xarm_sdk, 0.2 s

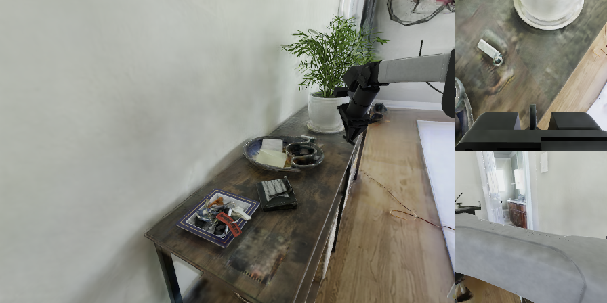R 373 -404 62, 28 -39 -88, -81 -58 0, 7. Camera 299 437 393, 53 -73 -43, -83 -56 -7
arm.set_servo_cartesian([373.4, -404.5, 62.2, -179.8, -28.6, -54.4])
arm.set_gripper_position(86)

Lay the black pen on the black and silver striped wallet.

arm.set_servo_cartesian([387.3, -414.0, 94.4, -178.8, -35.2, -54.9])
arm.set_gripper_position(0)
